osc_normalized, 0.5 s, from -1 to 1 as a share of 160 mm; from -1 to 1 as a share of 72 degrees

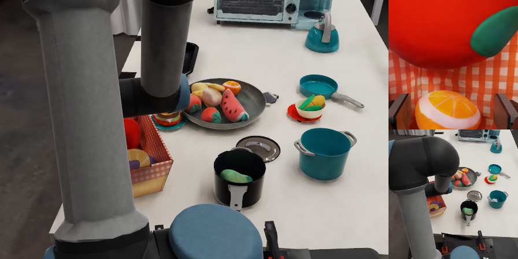R 463 371 42, 21 15 -97, -82 -51 -26, 58. Camera -405 -55 737, 80 17 -57, 20 -98 0

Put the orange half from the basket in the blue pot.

[0.000, 0.004, -0.006, 0.000, 0.000, 0.000, 0.58]
